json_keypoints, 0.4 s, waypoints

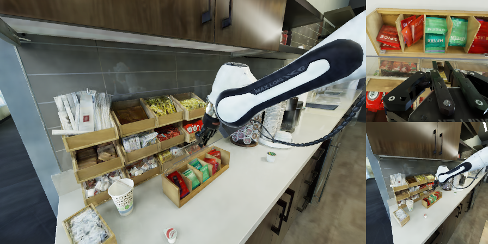R 671 84 201, 40 2 -92, -15 99 -4, 19. Camera 242 452 493, 80 -50 -32, -54 -84 -4
{"arm": {"points": [623.2, 81.3, 311.3, 673.8, 64.5, 202.0, 667.9, 103.2, 200.4]}}

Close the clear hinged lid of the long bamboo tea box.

{"arm": {"points": [563.1, 72.0, 243.8, 613.2, 64.8, 134.5, 610.6, 85.0, 133.8]}}
